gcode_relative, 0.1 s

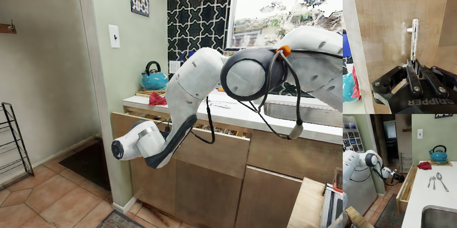R 717 7 -147, 26 -89 -38, -12 36 -92, 12. Camera 137 522 298, 67 -66 -34, -70 -71 0

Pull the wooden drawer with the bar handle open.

G91 G1 X-2.0 Y6.9 Z0.0 A0.0 B0.0 C0.0 S0.0
